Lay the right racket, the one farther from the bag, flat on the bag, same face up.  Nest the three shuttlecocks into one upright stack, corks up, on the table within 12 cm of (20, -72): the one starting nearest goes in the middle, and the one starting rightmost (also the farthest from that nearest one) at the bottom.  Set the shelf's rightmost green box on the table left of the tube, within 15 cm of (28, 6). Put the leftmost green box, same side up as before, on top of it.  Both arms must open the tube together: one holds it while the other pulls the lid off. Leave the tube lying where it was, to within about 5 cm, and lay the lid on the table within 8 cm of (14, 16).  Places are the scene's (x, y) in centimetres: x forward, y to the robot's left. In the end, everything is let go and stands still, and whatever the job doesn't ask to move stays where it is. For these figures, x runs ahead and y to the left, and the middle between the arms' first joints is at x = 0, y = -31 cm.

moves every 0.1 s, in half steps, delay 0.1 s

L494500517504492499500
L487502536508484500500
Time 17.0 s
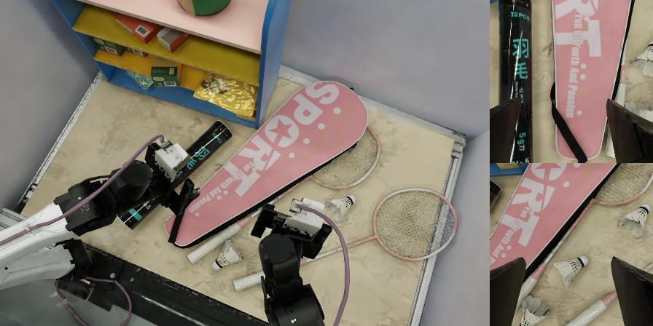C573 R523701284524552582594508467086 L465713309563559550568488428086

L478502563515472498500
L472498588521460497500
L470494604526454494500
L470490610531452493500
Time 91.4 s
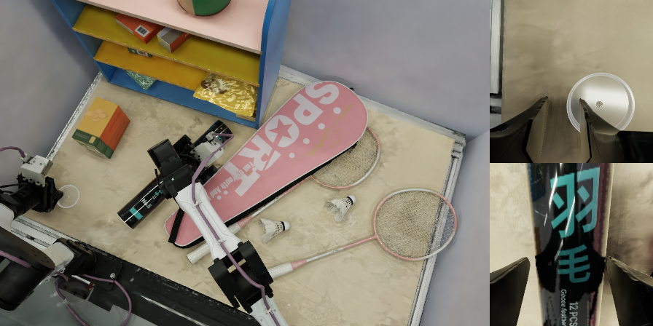C573 R456754331509582556566538435079 L364760315520574564595501469032

R504506501 L505502497
R506506500 L505500497
R505508497 L503500497
R505508495 L503502497
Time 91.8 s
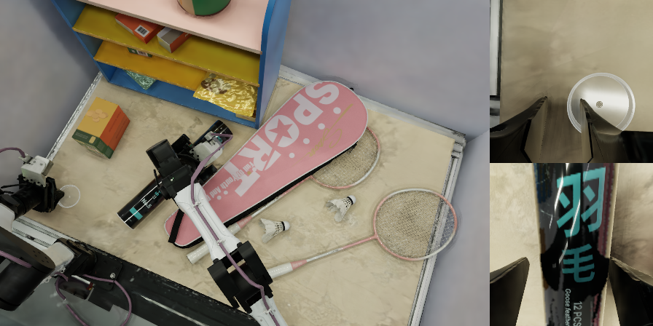C573 R456754331510581557565538435079 L364760315520574565595501469032

R503508495 L501502496
R503504497 L501502496
L499502496
hold
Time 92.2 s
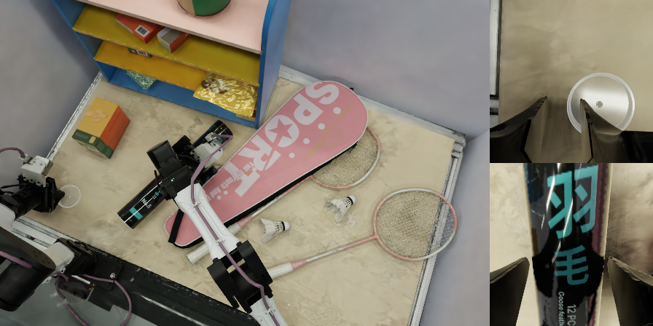C573 R456755330510582556566537434079 L364760315520574565595500470032

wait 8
R500470494 L498474500
R497444487 L500450500
R498402475 L510410500502500500500
R496358466502502500500 L516378510508500502500
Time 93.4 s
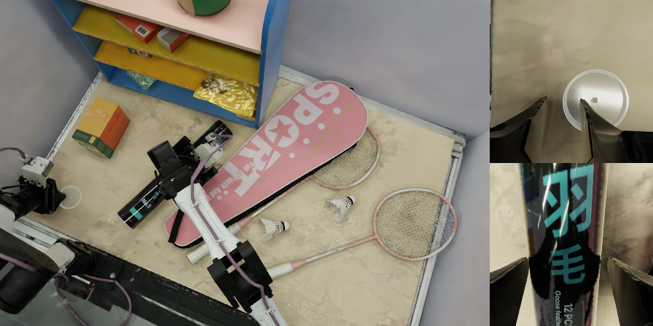C573 R457754329511583555567534434079 L365756313521575563595498470032

R514356452504506499500 L529378509508500500500
R538366439505510495500 L542396504505500495500
R563390431504514493500 L546418499500500492500
R581428432500518490492 L537436499500498492500
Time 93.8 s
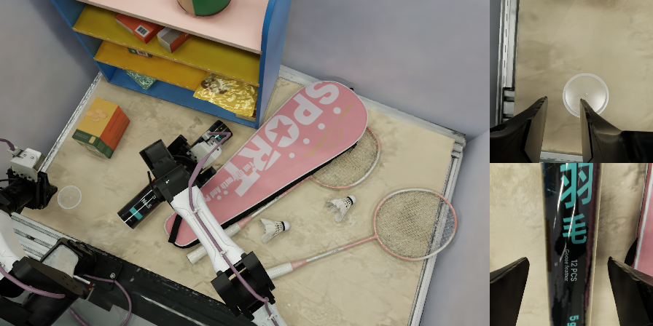C573 R459739323513582555567533434079 L370740313520573566595502469032

R586462435499520487492 L528442503501498494500
R592482438500522485494 L521446505
R569482455500518490500 L512456509
R571472462504520493500 L503466513506500500500
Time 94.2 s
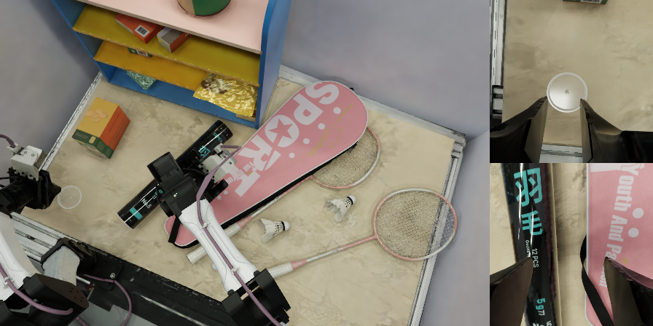C573 R470738312523583550566524429071 L374734312522573564595499470032

R575466463508520494500 L497476514506500501500
R591470450507522489500 L494478515508500502500
R571466464508520492500 L492478516508500502500
R567464469510520492492 L491476518509500504500
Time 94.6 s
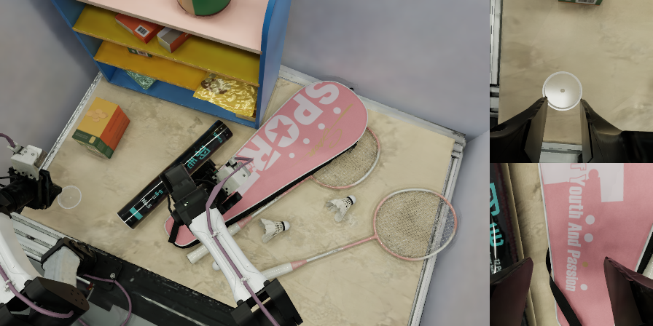C573 R480738306531582548563520425071 L375733312522574564595497470032

R573472465508520492492 L492478516507500504500
R589482448503522488494 L495486513508500502500
R574478461506518491500 L498492510
R573474463506518491495 L498496508
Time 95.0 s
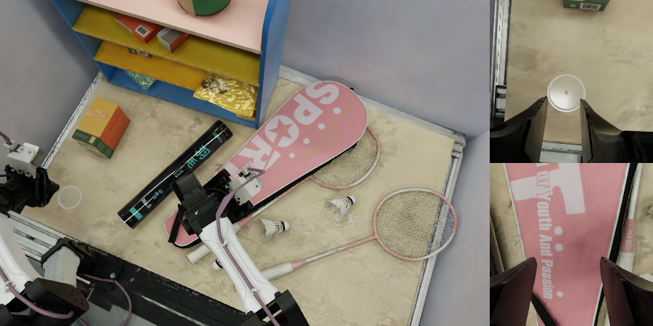C573 R489738300537581545559517421063 L374731313520573566596499471032

R577478455505518489495 L500498506
R588484446503520486500 L501498504
R575482457505518489500
R575480455505518487495 L504500501
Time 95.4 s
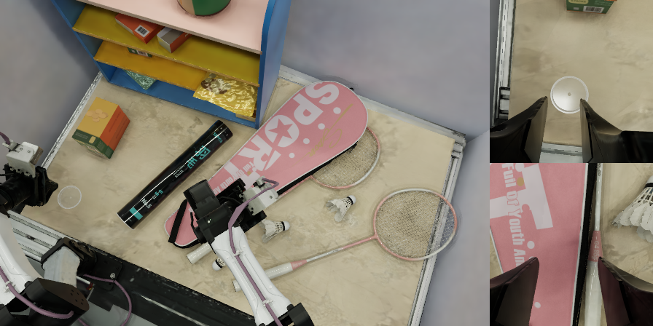C573 R499737294544579542555513418059 L373731314520572567596500471032

R578482451503518486495
R591488440502520484500
R576486453503518486500
R576484453503518486500
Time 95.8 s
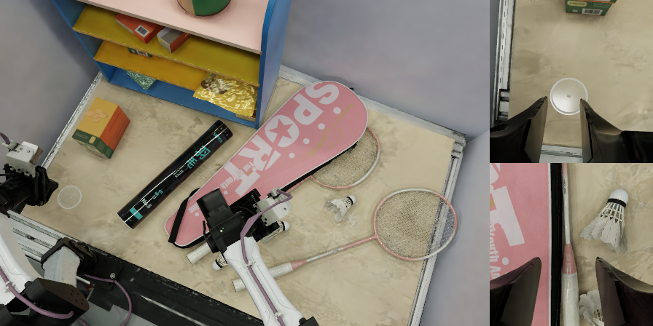C573 R508737288550577540551511415054 L374730314521571567596500471032

R579486450502518484500
R592492438500520482500
R576488451501518486500
R577486449502518484491
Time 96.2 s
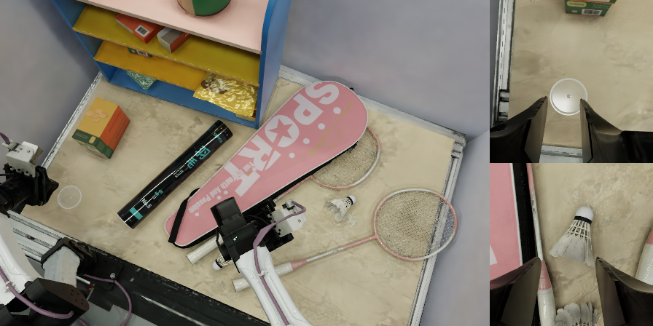C573 R518737282557574536546507412054 L374730314521571567596500470032

R579488448502518484491
R593494434499520481494
R575492447500516484500
R570490451500514484500
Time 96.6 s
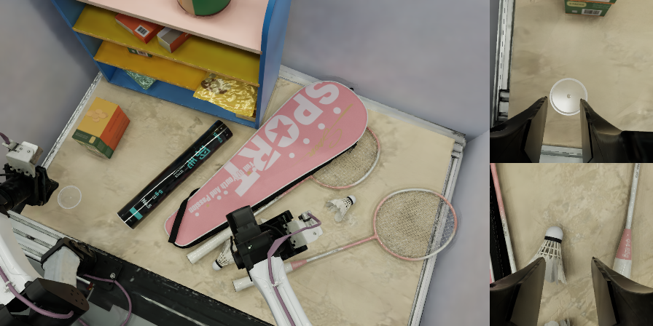C573 R528737276563571531540504408045 L374730314521571567596500470032

R563490454500512484500
R566494450498512483500
R563492456500512485500
R552490464500508485500
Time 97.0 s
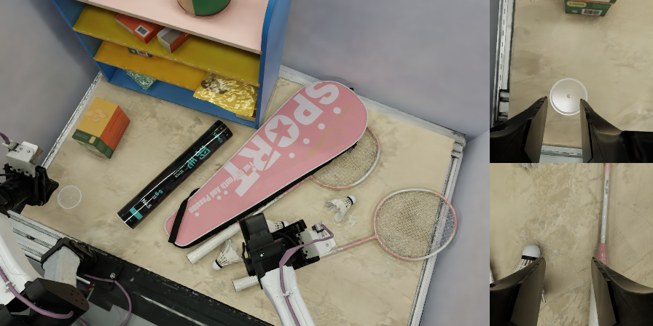C573 R535737270568569527535503406045 L374730314521571567596500470032

R543492467499506487494
R538492470499504487494
R533494473499504489495
R532492477499504489500
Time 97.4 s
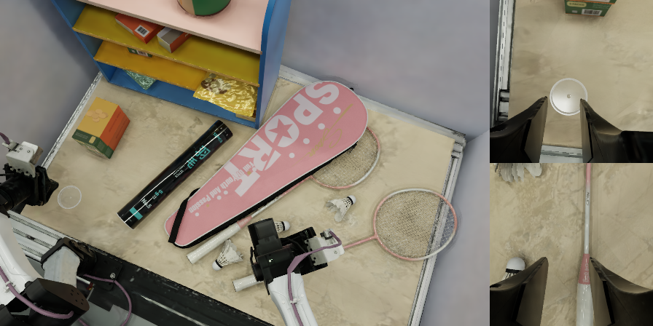C573 R540737267570567524533500406040 L374730314521571567596500470032

R530492479500504490500
R530494479500504490500
R528494478500504490500
R523492483500504492500
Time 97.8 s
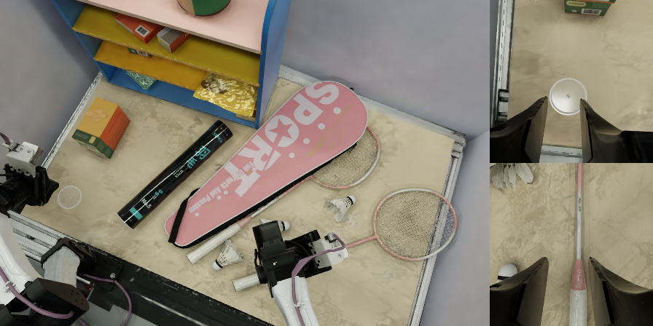C573 R542737265571566523532499405040 L374731314521571567596500470032

R517492488500502492500
R515494489500502494500
R515494489501502494500
R515494489501502494500
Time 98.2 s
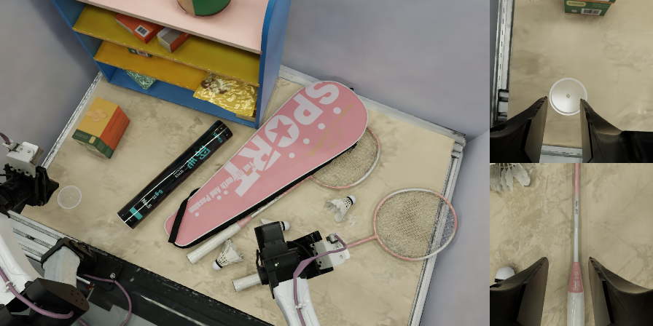C573 R543737265572566523531499405040 L374731314521571567596500470032

R513494491501502494500
R508496494
R503498497
R501500496
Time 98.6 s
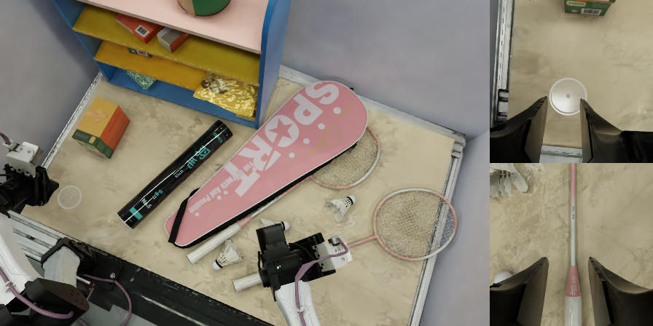C573 R544736264574564523531499405040 L374731314521571567596500470032

hold
hold
R504526499500500500495
R513550499500500500495
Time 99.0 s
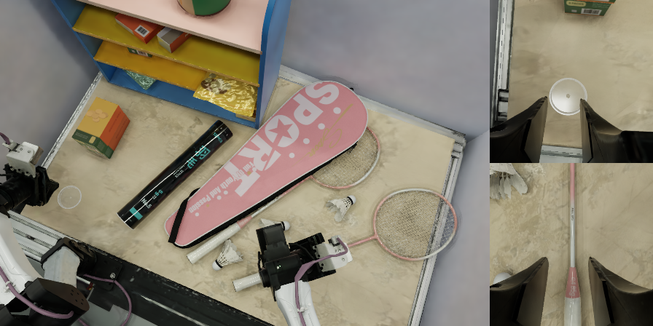C573 R545737264574563523531499405038 L374731314521571567596500470032

R516574500500500500492
R516576510503500503495
R507564520505498503500
R502556523505496503500
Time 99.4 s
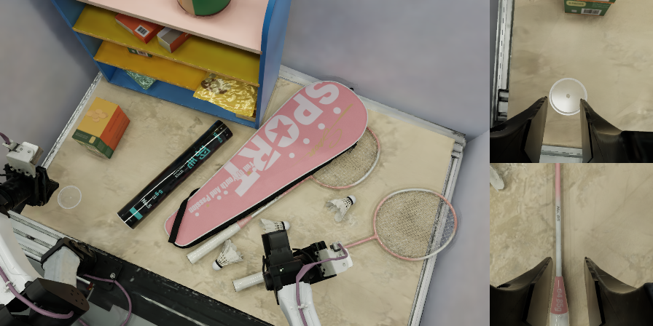C573 R548748261575563520529496404031 L374731314521571567596500470032

R496548524505496503500
R495544521505496503500
R496536517
R496530516
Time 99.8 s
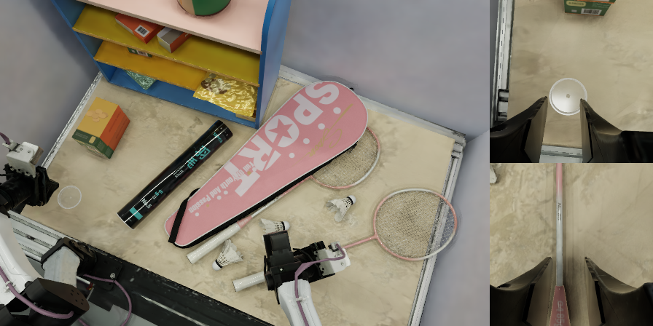C573 R549754262575563522530497405031 L374731314521571567596500470032

R497526514
R495528511
R496528509
R496528509
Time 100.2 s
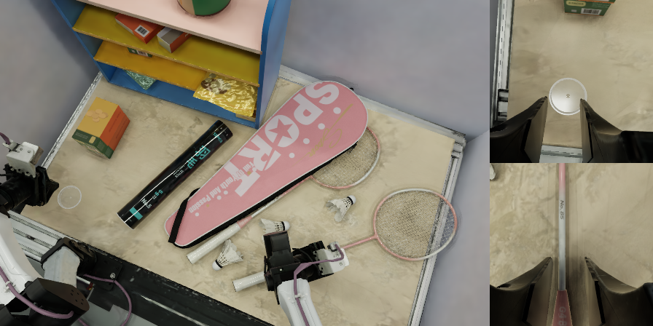C573 R549757262575562523530499405031 L374731314521571567596500470032

R496526509
R496522507
R494516507
R495512505
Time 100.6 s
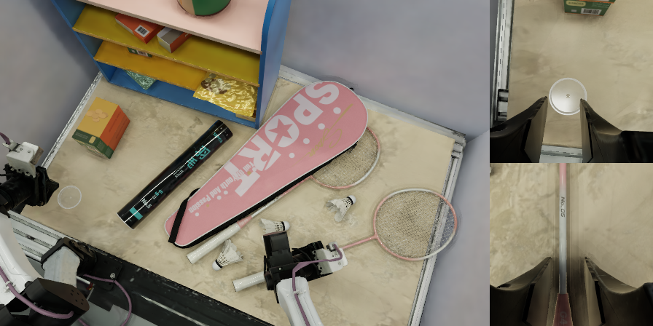C573 R549759263575562523531499405031 L374731314521571567596500470032

R495510505
R495510505
R495510503
R495510503497500503469
